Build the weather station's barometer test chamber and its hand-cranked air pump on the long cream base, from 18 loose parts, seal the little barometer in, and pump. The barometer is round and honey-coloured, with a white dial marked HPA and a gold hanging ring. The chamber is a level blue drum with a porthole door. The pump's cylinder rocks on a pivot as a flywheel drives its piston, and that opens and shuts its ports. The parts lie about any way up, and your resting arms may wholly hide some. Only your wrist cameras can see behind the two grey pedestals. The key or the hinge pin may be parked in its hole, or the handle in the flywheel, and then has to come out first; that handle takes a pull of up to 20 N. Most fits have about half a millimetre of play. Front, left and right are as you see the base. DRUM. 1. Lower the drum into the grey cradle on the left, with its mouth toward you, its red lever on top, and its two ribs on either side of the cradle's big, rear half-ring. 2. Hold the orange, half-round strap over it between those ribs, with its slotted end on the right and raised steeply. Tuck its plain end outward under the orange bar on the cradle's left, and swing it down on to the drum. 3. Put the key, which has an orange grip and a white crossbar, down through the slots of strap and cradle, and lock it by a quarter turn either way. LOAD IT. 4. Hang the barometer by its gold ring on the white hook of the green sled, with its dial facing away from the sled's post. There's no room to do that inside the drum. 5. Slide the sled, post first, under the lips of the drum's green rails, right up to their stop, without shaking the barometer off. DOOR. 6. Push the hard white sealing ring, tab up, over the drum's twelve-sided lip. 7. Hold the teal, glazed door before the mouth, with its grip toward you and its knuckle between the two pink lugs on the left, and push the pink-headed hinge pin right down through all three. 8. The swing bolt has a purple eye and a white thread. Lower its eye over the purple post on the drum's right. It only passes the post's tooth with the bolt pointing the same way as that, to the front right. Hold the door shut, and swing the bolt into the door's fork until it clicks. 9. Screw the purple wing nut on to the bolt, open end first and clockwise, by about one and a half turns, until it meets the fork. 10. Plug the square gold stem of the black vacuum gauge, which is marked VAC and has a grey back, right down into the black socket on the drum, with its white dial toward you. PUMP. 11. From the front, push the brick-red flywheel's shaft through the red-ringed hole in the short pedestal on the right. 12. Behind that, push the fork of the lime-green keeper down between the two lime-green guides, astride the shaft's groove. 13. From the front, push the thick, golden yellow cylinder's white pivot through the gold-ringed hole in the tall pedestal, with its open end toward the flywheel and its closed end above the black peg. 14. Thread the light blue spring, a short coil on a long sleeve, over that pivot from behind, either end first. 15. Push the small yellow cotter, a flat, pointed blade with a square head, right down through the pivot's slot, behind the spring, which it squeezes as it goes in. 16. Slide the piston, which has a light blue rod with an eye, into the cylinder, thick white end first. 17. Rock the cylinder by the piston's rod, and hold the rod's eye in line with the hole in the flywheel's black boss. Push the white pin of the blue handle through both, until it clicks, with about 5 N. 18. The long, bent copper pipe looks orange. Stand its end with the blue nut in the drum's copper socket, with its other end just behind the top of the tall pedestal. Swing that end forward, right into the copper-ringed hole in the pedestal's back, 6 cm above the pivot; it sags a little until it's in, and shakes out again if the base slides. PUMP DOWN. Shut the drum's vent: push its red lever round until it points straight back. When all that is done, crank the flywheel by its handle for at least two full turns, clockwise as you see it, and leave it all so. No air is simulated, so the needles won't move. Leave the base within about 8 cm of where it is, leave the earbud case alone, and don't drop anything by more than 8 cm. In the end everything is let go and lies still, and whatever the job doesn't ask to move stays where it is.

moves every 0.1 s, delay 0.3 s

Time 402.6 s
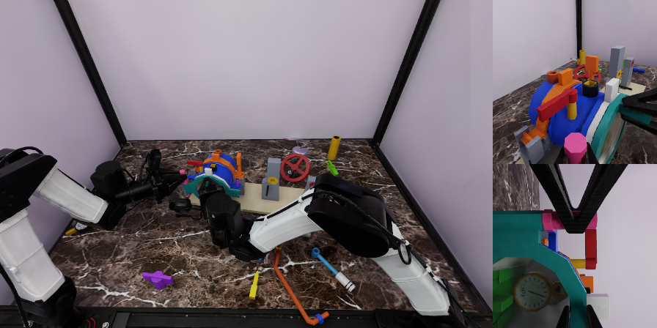C540 R467616378468499595501400500013 L450617384589505546546502411014

L500502500
hold
L499502500
L500502500499500500526
L500502500499500500526
L500502500499500500523
L501494500
L501489500504501499500
L502489500504502499500
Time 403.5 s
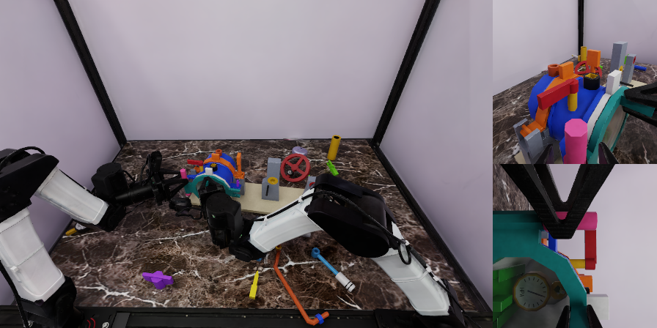C540 R467615378468499595502400499013 L450620384588508547548499412038

L502489500504501499500
L496489496503502499500
L490489492503503499500
L490489492503503499500
L488493490502502500500
L488498490
L488500489
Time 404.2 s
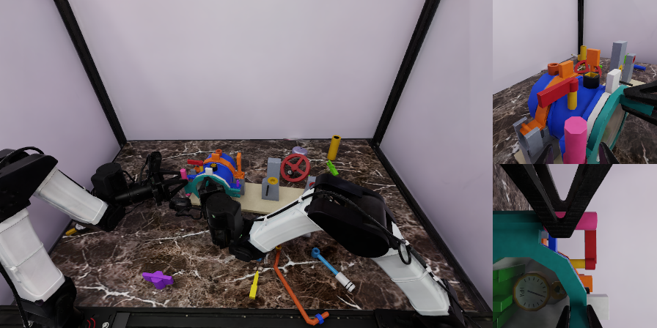C540 R467615378468499595502400499013 L449618383588506547547501412038

L490500491
L492500492
L492500492
L490500492500501500500
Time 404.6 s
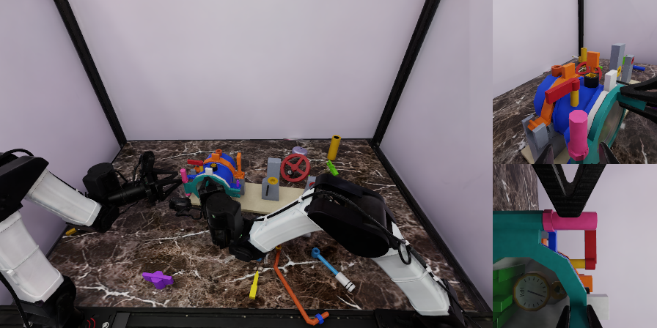C540 R467615378468499595502400499013 L445617382588506547547502412038

L489500491
L491500491
L494499493
L497499494
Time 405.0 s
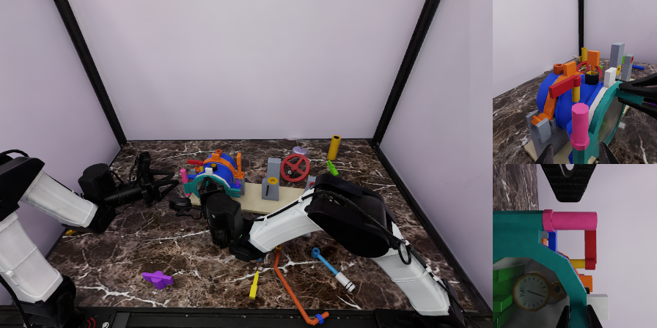C540 R467615378468499595502400499013 L443618381588506548548501412038

L498499495
L499499495
L498499495
L498499496
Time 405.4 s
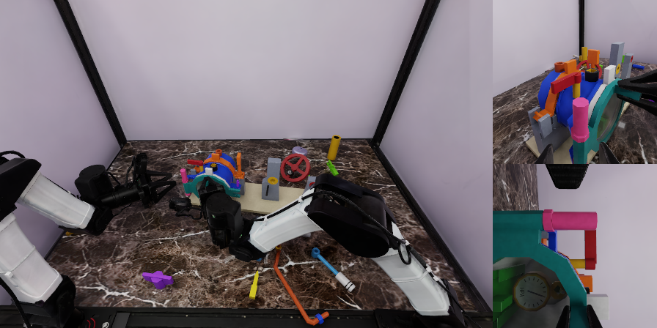C540 R467615378468499595502400499013 L442617381588506547547501412038

L499499498
hold
hold
hold
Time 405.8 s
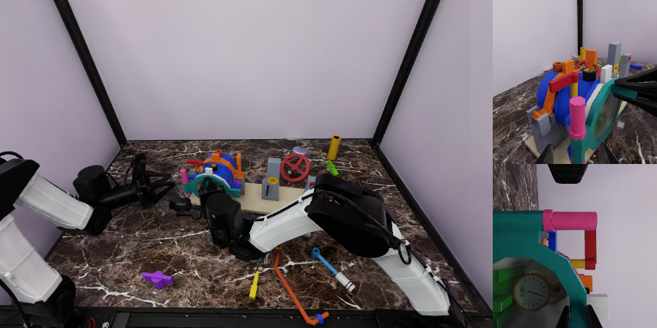C540 R467615378468499595502400499013 L441617380588506547547502412038

hold
R500501500500500499526
R500501500500500499526
R500501500500500499523
R500504500
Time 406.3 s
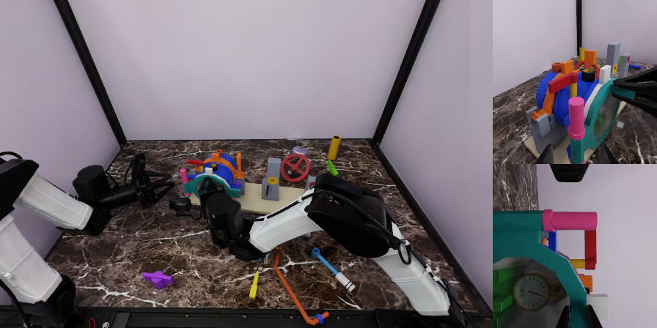C540 R467615378468499595502400499014 L442617379588506546546502411038

R500505500499500497500
R500505500499500497500
R500505500499500497500
R503504494499501498500
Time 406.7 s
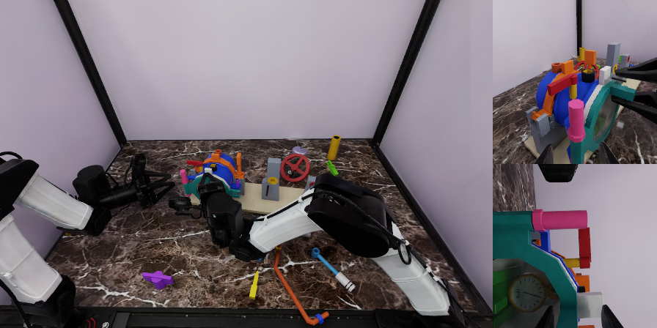C540 R467614378468497595504400499037 L442617379588506546546502411038

R507502489
R507502490
R508504487
R504506484
R504509481
R503506485
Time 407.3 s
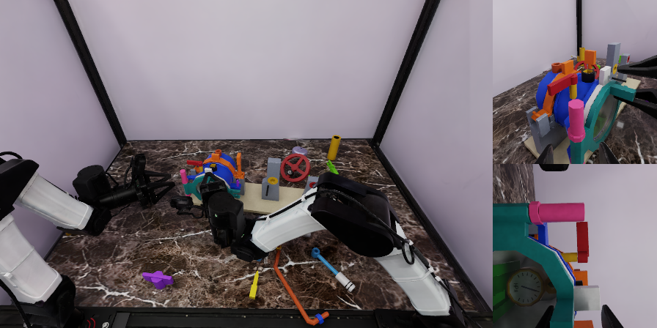C540 R469613377470498595504400499037 L442617379588506546546502411038

R504504487
R504504489500500500500
R505504488
R504505486500499499500
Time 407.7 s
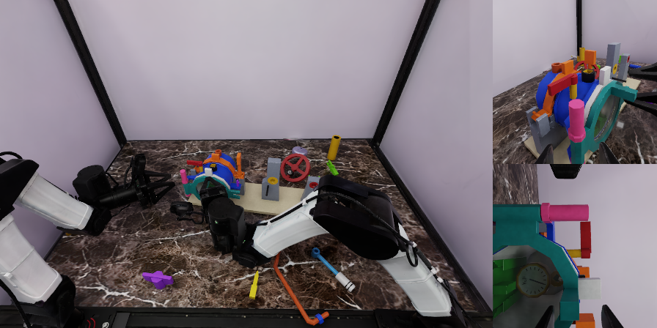C540 R469614373469499595503400499037 L442617379588506546546502411038

R503505486
R502505489
R502504492
R502505494
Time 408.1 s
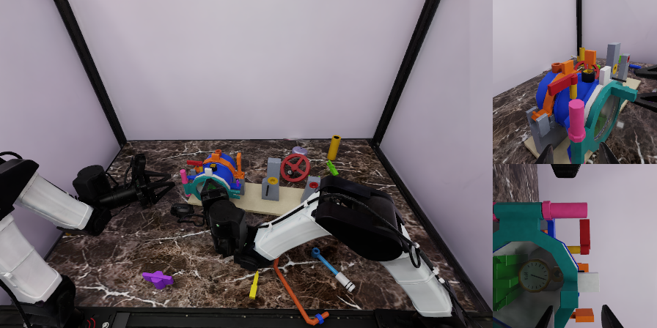C540 R470614371469499595502400500037 L442617379588506546546502411038

R502505495
R502505495
R502505495
R501505495
R500502497
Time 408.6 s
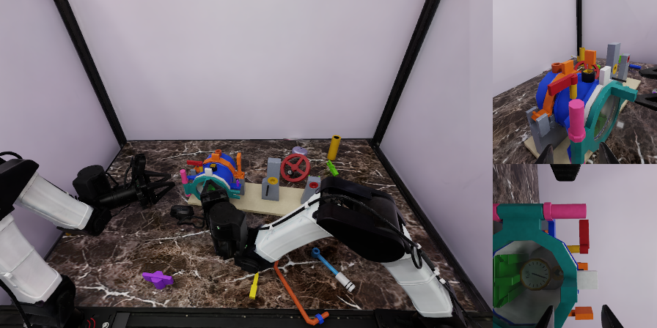C540 R470614370469499595502400499037 L442617379588506546546502411038

R500500498
hold
hold
hold
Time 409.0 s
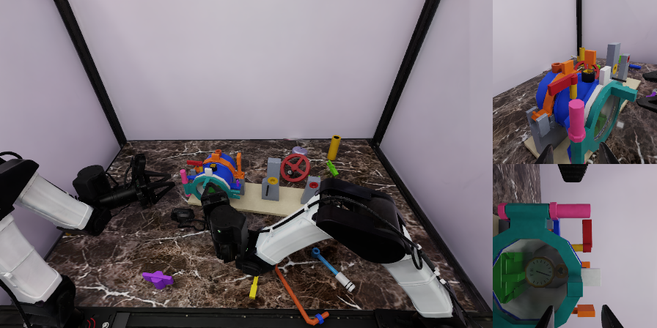C540 R470615369468499595502400499037 L442617379588506546546502411038

hold
R514494499 L495502504497498502500
R527487498 L490503508494498504500
R535482497499500500500 L487505511492497505500
R536476506498497502500 L483500513492497505500
R536478515496495502500 L482497513492498505500
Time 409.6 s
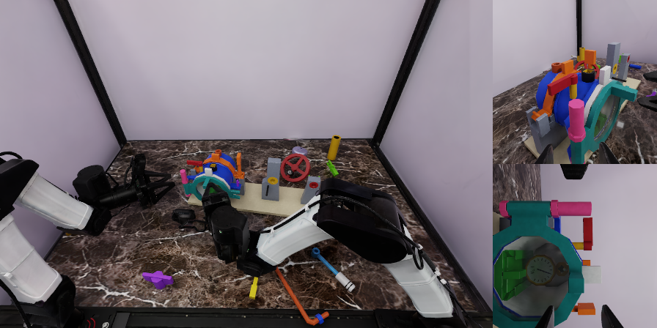C540 R475615368469500595499400500037 L441619380588509547547500412038

R536488520494493500500 L483498510491499505500
R536500525490491498500 L483497505490500505500
R533509524487489497500 L484497501489501504500
R528516520485487496500 L485496498490501503500
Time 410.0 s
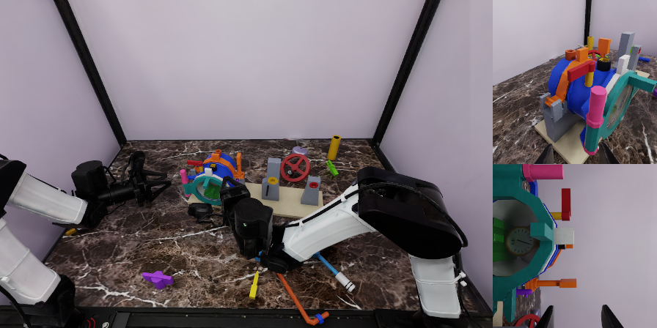C540 R487605369467500594503400501037 L436620384585516550551497414038

R529522516481486497500 L484493495489502503500
R531528512478485497500 L483491493488502502500
R525530506480487497500 L486489492490502501500
R526533501477488498500 L486487487489502500500
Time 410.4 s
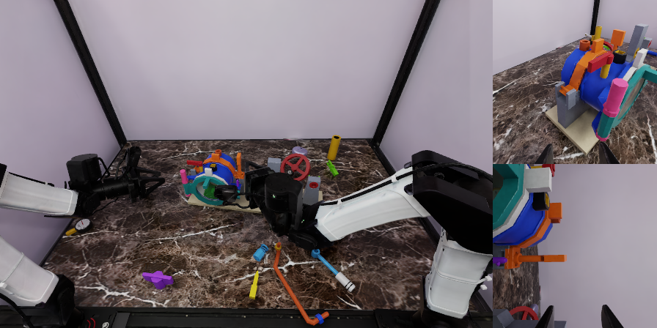C540 R500602376461508592503400510037 L431620385583524551554492416038

R527536496475488500500 L487487482487503500500
R522536495478490499500 L489486484489503499500
R526535492476491501507 L489481481489503498500
R528535489474491502507 L489480475488503497500
